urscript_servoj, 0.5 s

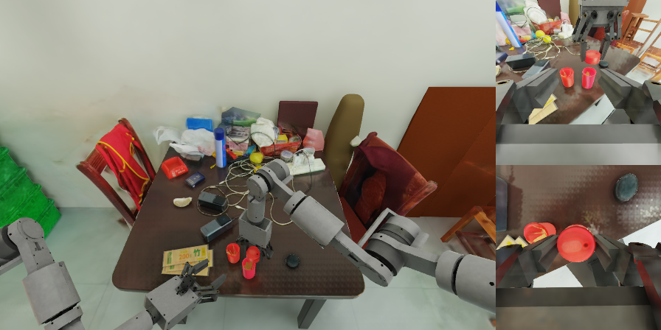R joints 146 -106 -108 -47 13 99 74, 492 -21 123, 0 1 -100, -50 -87 -1, 50. L joints 45 70 41 -109 43 87 -121, 414 104 172, 68 -57 -45, -64 -77 0, 60. Torso joints 88. Base. Camera 105 -1 900, 73 0 -68, -1 -100 0
servoj([2.5566, -1.8534, -1.8764, -0.8216, 0.2251, 1.7216, 1.2847]) # right
rq_move(82) # right
servoj([0.7773, 1.2249, 0.7085, -1.9012, 0.7514, 1.5199, -2.1125]) # left
rq_move(49) # left
set_torso([0.088])
set_base([0.000, 0.000, 0.0000])

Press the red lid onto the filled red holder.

servoj([2.5985, -1.8778, -1.9270, -0.8107, 0.2687, 1.7403, 1.3417]) # right
rq_move(103) # right
rq_move(43) # left
set_base([0.000, 0.000, 0.0003])
